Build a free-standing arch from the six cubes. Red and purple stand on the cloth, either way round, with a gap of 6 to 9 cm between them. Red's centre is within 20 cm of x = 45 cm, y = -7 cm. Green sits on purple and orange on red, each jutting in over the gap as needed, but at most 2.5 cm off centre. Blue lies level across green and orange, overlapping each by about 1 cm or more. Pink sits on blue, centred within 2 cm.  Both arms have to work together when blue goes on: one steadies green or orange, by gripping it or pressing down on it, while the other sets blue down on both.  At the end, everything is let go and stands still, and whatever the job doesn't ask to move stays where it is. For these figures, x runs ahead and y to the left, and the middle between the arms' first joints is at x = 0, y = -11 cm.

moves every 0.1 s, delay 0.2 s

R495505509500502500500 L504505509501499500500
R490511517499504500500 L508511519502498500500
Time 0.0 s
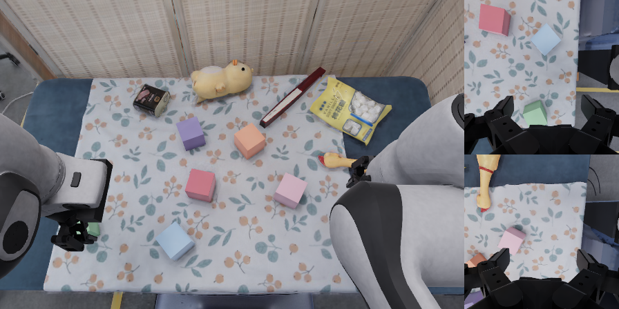C566 R555641281499600501500501400085e554556165 L432642279501600498499498400085e429556165

R480522534499509500500 L516522537502496500500
R474528545499513500500 L521528549500495500500
R470531551500515500500 L524530556499494500500
R470530551500517500500 L524529556499493500500
R472529551500519500500 L523528554501492501500
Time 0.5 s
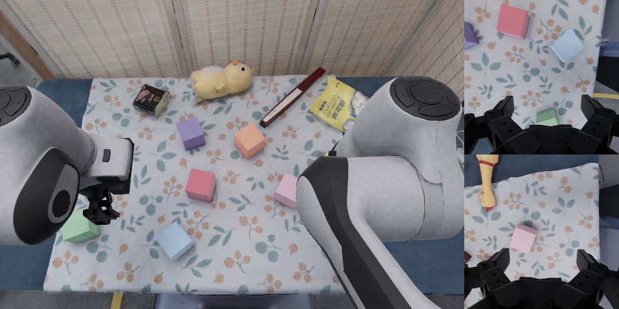C566 R542655300499600500477500403085e553551188 L440656301501600499508499400085e431551189

R472530550500520499500 L523529553500492501500
R472531551500520499500 L522530554500492501500
R472530550500520499500 L522529556500492500500
R472530550499520500500 L522529555500492501500
R472531550499519499500 L523530553499492501500
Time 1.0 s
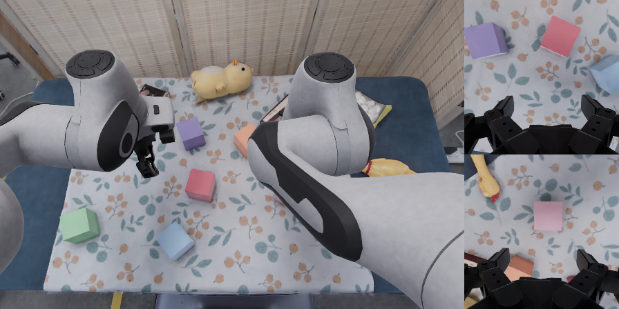C566 R527669323499600501446500416085e550553219 L450670327501600500522500402085e434553221

R471534550500517499500 L522532554500493501500
R472535549500517499500 L521533554500493500500
R478534542500513499500 L517533546500494501500
R483532536500510499500 L515532539500496501500
R490524521500506499500 L509525522
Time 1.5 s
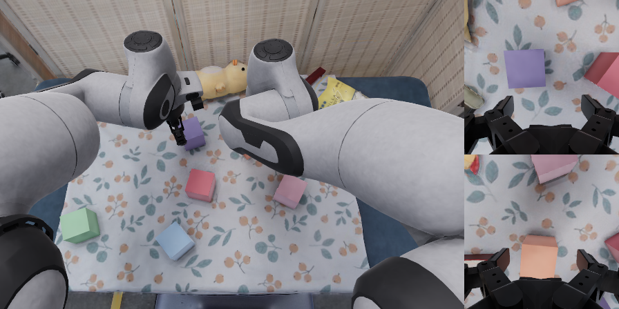C566 R512687347500600500422500437085e547565246 L460688354501600500534500406085e437567249

R496519510 L504519511
R500509502 L500507502
R501503501 L500501501
hold
hold
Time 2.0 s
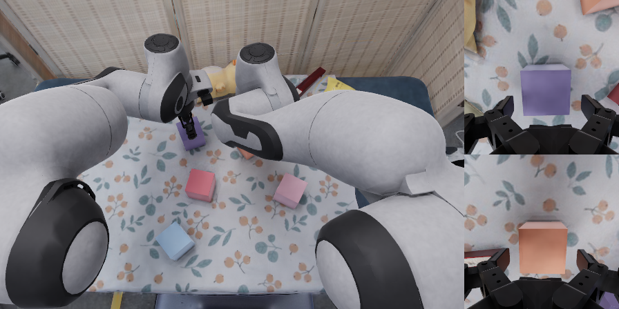C566 R509696352500600500419500442085e545574256 L463696360500600500536500407085e439576259

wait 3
L500509501
L500518501
L501528502
L501531502
L501523502
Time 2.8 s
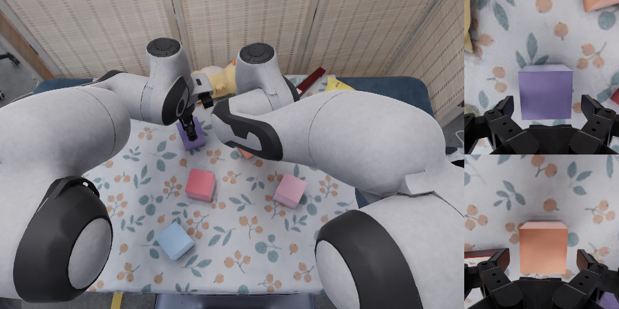C566 R509696352501600500419500442085e544574256 L463702360500600499536499407085e439578260

L500515502
L500505502500499500460
L500501501500499500460
L501501501500500500460
L501501500500500500460
